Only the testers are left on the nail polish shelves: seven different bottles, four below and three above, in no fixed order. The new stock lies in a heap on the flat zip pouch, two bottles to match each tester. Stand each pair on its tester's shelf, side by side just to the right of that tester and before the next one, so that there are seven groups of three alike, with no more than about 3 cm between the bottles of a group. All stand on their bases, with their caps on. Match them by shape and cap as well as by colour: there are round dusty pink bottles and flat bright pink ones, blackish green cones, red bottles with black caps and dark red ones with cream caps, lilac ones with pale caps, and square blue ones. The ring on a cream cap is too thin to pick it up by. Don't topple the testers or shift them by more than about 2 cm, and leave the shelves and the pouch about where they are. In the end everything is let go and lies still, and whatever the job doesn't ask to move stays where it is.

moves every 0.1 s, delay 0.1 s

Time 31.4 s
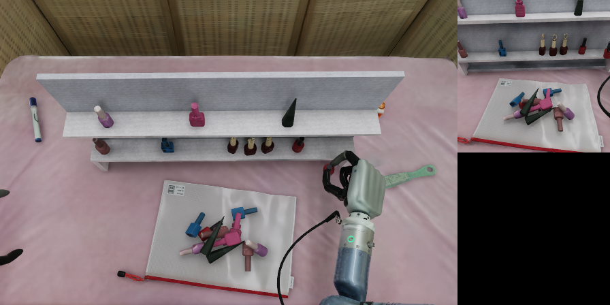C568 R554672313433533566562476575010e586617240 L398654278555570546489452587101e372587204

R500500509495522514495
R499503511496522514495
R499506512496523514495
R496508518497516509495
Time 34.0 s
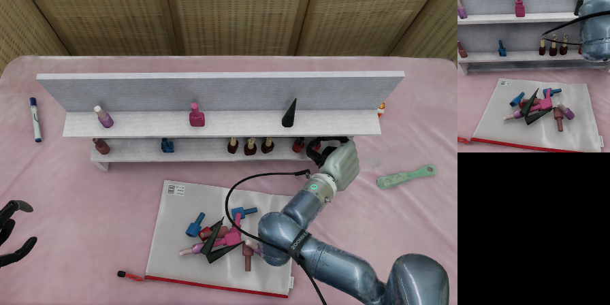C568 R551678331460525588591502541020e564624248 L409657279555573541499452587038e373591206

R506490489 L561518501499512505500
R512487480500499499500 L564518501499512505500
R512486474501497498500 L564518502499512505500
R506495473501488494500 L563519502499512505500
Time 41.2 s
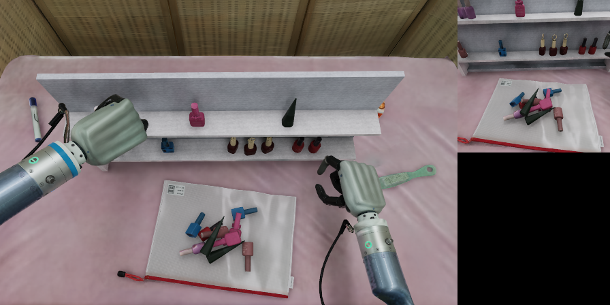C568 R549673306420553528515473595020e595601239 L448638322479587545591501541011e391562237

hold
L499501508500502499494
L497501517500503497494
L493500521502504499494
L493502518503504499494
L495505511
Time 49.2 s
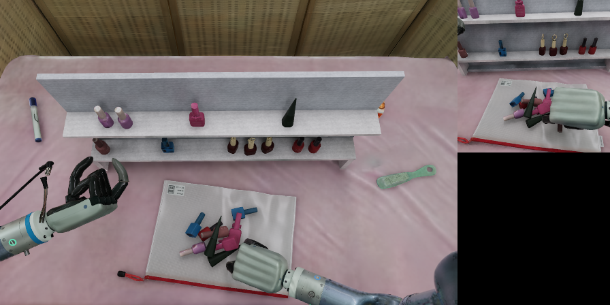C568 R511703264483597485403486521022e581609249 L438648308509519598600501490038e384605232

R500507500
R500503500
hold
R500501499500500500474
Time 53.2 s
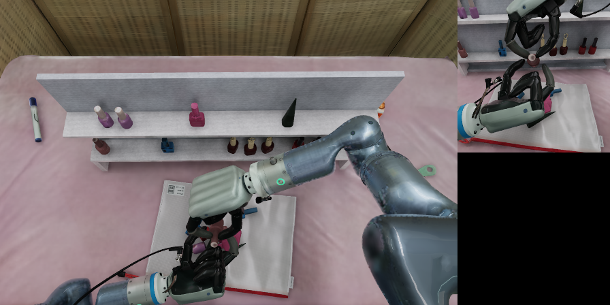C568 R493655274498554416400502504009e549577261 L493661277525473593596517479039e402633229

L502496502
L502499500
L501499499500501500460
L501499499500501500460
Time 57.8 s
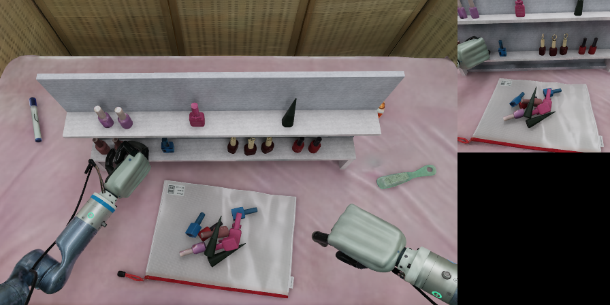C568 R548661269462586466419487558022e592563237 L435685329457550576587501549035e396627229

L510485480497497496500
L513484475495495493500
L518493475491491485482
L516502478487487480482
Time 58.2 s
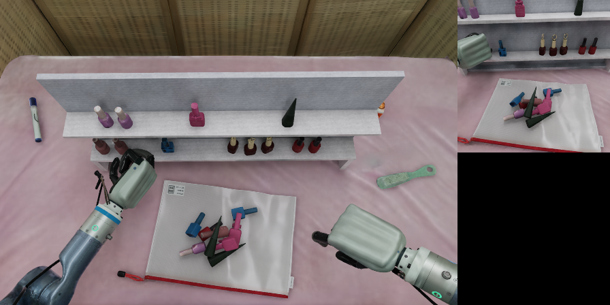C568 R548661269462586466419487558022e592563237 L440679321457555572585498553035e392628221

L516507479486486478492
L515507481486486478500
L515508482486486478500
L515508483486485477500
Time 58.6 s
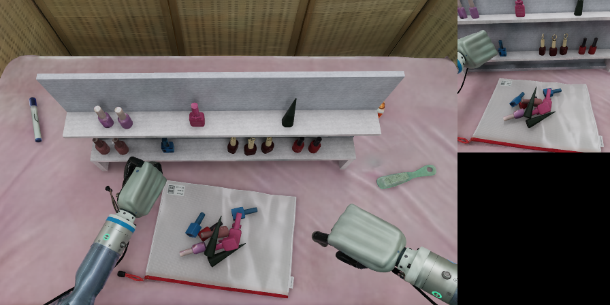C568 R548661269462586466419487558022e592563237 L447682312465580548569487571024e397637210

L514508484487485478500e509506506
L514508484487485479500e507503511
L515508483487486481500
L516508482487485480500
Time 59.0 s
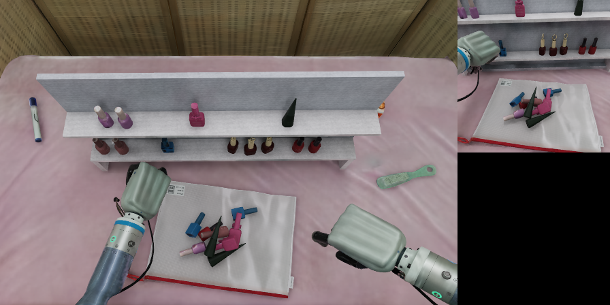C568 R548661269462586466419487558022e592563237 L452685306481594528550484585024e402640210

L515507484488485480500
L514507484488485480500e509502514
L513507484487484481500e506499519
L512507484487485483500
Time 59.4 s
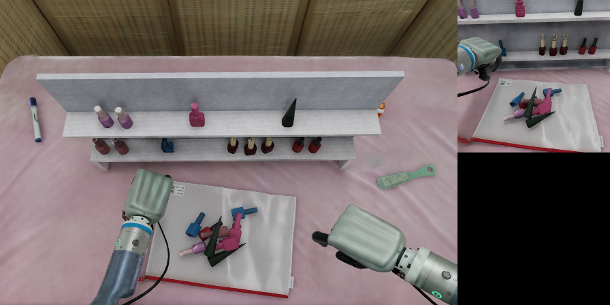C568 R548661269462586466419487558022e592563237 L459689298508599507524491597024e408643212

L515506484488485481500
L514506484488484481500e509502507
L513507483488483481500e506500511
L512507483488484483500
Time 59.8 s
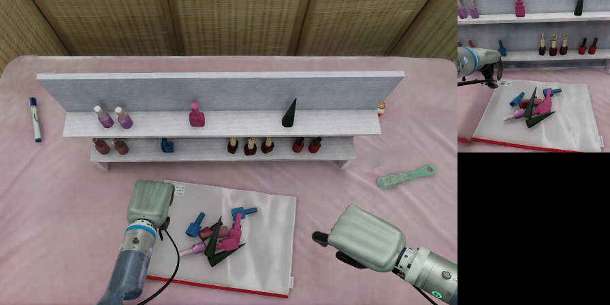C568 R548661269462586466419487558022e592563237 L464691292533594496503503600024e412645214

L515508481488484482500
L517508480488484481500e507503500
L515508481490487485500e500499505
L512507482493492491500
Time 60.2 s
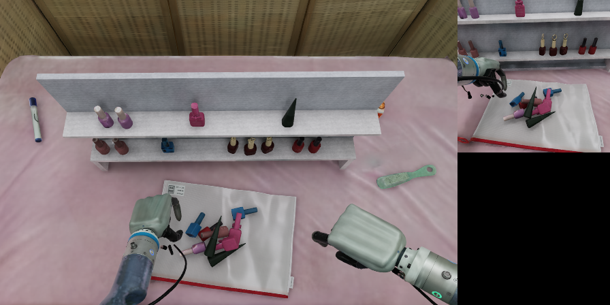C568 R548661269462586466419487558022e592563237 L471694284558581491484522596024e416646214

L508505489496497495500
L503502495e499499502
Le497498504
hold
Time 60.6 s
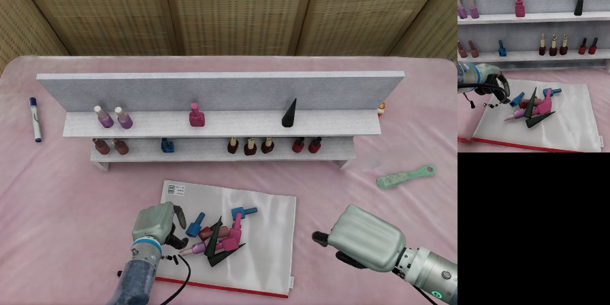C568 R548661269462586466419487558022e592563237 L473696281563577491481527594024e416646214

hold
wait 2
L500505491501499499500
L499510482501498497500
L499512477500498497500e483495492
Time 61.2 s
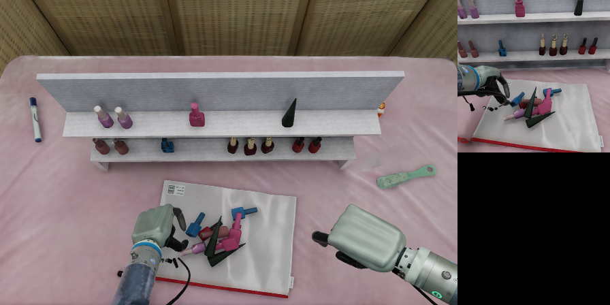C568 R548661269462586466419487558022e592563237 L473697277565576492480527594024e414646213

L499510479501498497500e481492499
L499512486
L500515492500501499500
L499514497e493495509
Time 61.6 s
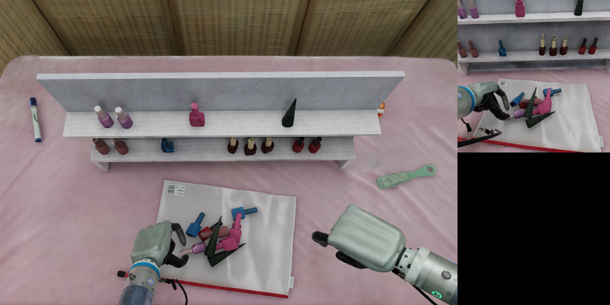C568 R548661269462586466419487558022e592563237 L474701272568573494479527594024e409644211

L498512499e494494515
L499508500
L500506499
L501505500500500500496
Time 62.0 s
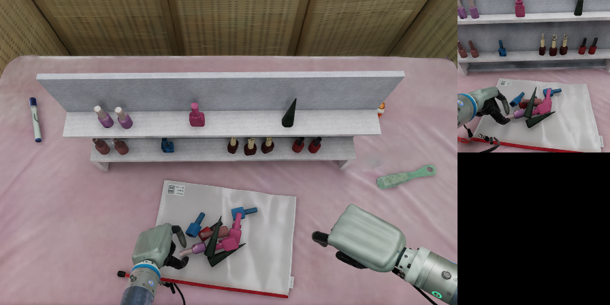C568 R548661269462586466419487558022e592563237 L473705271568573494479528594024e407643214

L501505500e498495515
L501503500e498493519
L498502500
L499501500500500501484
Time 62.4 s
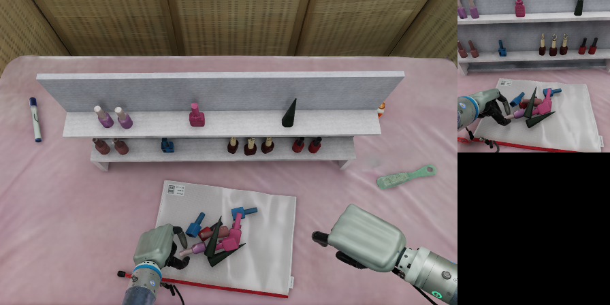C568 R548661269462586466419487558022e592563237 L473707271568573494479528594020e407641218

L500501500500500501484
L500500500500500500494e500496509
L500500500500500500494e499496509
L499501500500501501494
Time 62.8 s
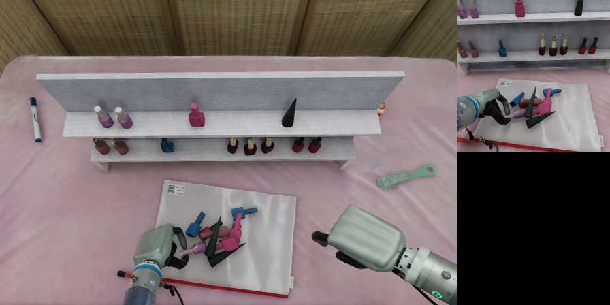C568 R548661269462586466419487558022e592563237 L473707271568573494479528594012e407641219

hold
hold
L500492500
L500484500
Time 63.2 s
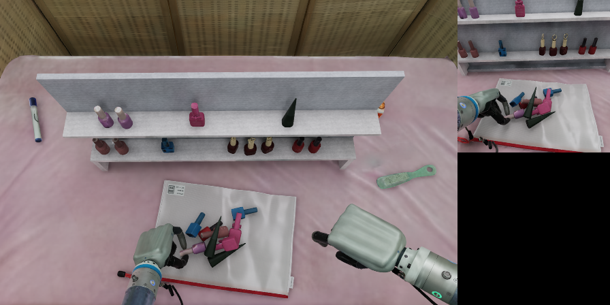C568 R548661269462586466419487558022e592563237 L473707271567574493479528594012e407640220

L501471505502500500494
L501464508503500500494e499490521
L502468523508504503494e501485531
L502475536512509508494
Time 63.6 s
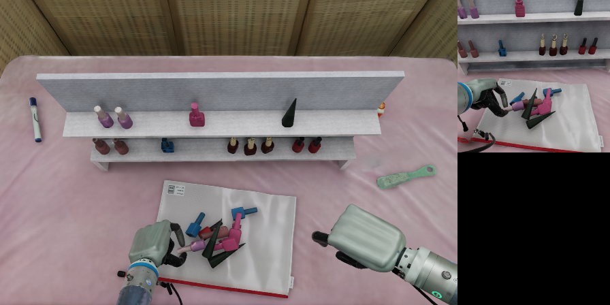C568 R548661269462586466419487558022e592563237 L473696273567574495480525595012e406638225

L501483539514512512494
L501487538515514514494
L501490532515515515494
L501490528514515516494
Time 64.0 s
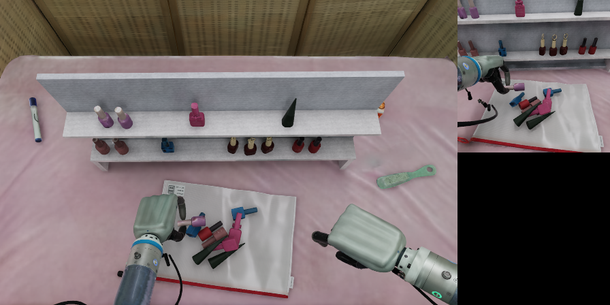C568 R548661269462586466419487558023e592563237 L473689289549587501497501600012e408631237

L500489523514515517494e506481524
L500486522514515517494e506480522
L499484520514515517494
L500483518514514517494
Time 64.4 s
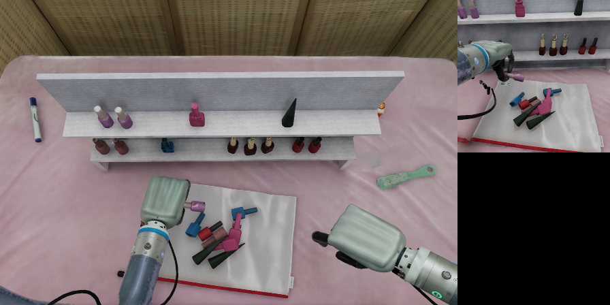C568 R548661269462586466419487558023e592563237 L473685298528596510520484597012e410624245

L500482516513514517494
L500481516513514517494
L500480514513513516494
L501482511511512515494
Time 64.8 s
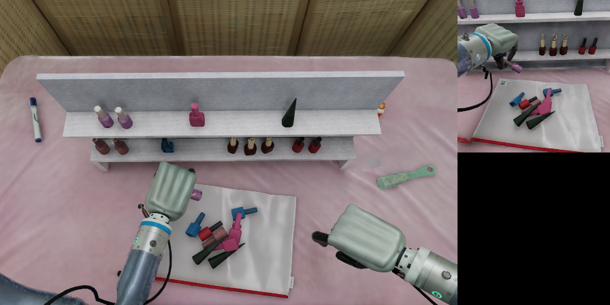C568 R548661269462586466419487558023e592563237 L472678303509597523540476588012e411619249

L501489506506506508494
L502495502502502502494
L502498500
L502499500
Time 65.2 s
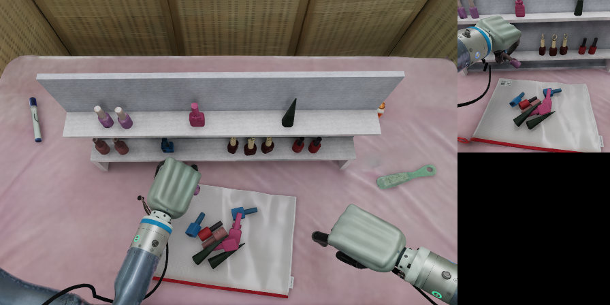C568 R548661269462586466419487558023e592563237 L472675305501596529549474583012e411616251

L502499501
L502499501
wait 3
L498492505507505506494
L496484511513509512494
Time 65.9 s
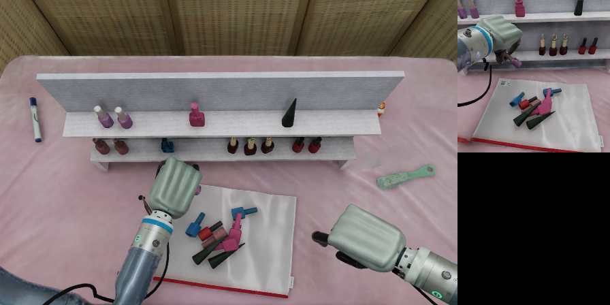C568 R548661269462586466419487558023e592563237 L472674306500595531551473582012e412615252

L495481514516511516494
L494481514516511517494
L495478513516511518494
L496476512516511519494
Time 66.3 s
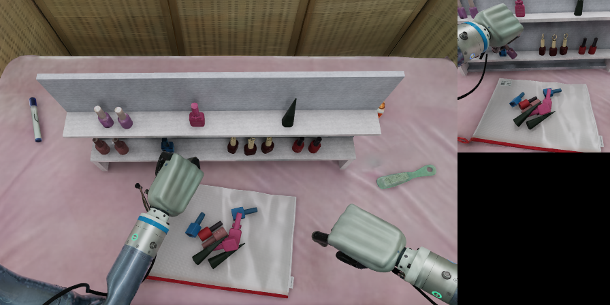C568 R548661269462586466419487558023e592563237 L470666312484582555571471564012e411609254

L498470509515511519494
L498465508514510520494
L501457506512510520494
L502454504511509520494
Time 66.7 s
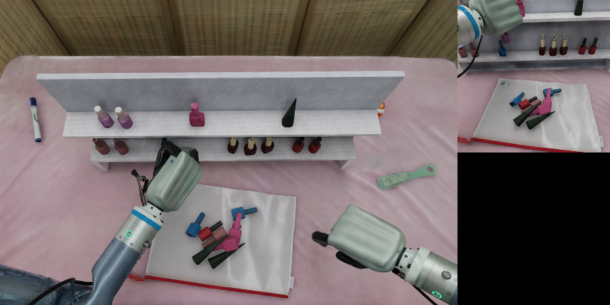C568 R548661269462586466419487558023e592563237 L469651316472563573586483548012e411596257

L495460511507507518494
L488469517503504516494
L481484521501501511494
L481498520500501505494
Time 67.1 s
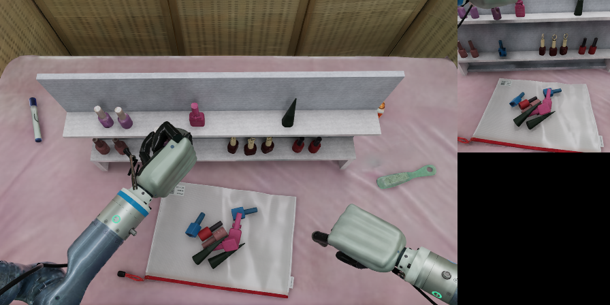C568 R548661269462586466419487558023e592563237 L466639321466551579591497542012e410581257

L480504519
L481502517
L485503513
L488504510
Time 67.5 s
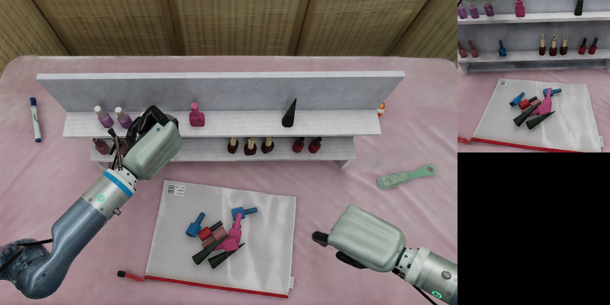C568 R548661269462586466419487558023e592563237 L459639329465550579591500541012e407577255

L492505506
L495506504
L498505501
L499503500
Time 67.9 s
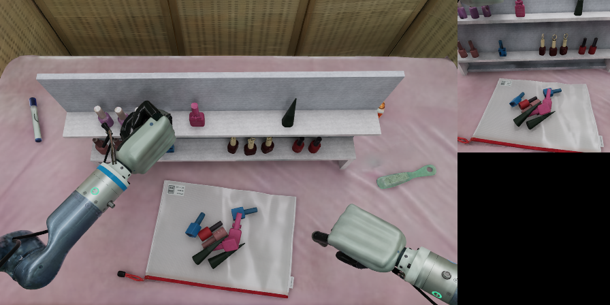C568 R548661269462586466419487558023e592564237 L456641331464550579591500541012e406578255

hold
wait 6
R490505503498499500500 L500500499500500500524
R480511507496498500500 L500500499500500500524
R466518511493497501500 L500500500500500500514
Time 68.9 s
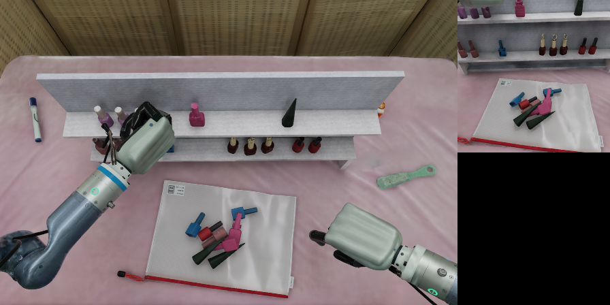C568 R545663270462585463419489557023e589565240 L456641330464550579591500541020e406578255

R458524513492496502500 L500500500500500500506
R450528516491495502500 L504494494500500500505
R447531518491495502500 L508488487
R445532520491494501500 L505487481495501495500
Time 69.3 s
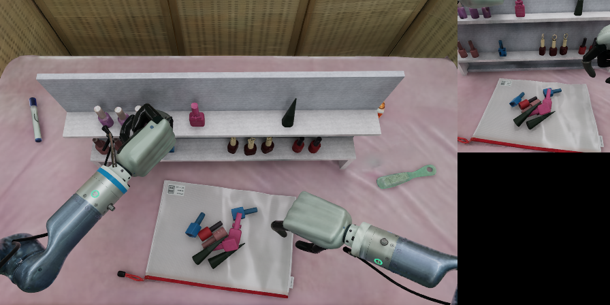C568 R529672276461578452417493555023e582572249 L457640328464550579591501541022e406577254

R445532519491495501500 L498490478491502491500
R445532521493495501500 L481502481485501488500
R446533520492495502500 L469513484480501486500
R452530518494495501500 L460513486479500487500
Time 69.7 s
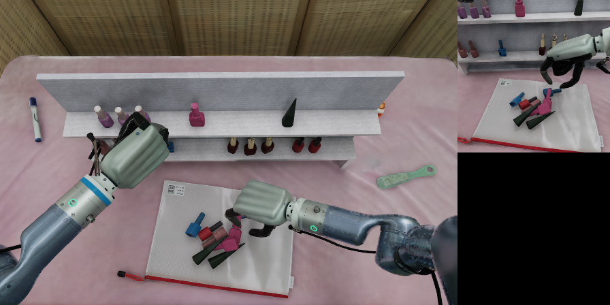C568 R506685283462569438414498550023e567586258 L454640320476569568592493539022e400569249

R458527517496496500500 L460511486479499488500
R467520514497497500500 L462508487479498489500
R476516511499498500500 L464507487478498489500
R489509507 L465506489478498489500
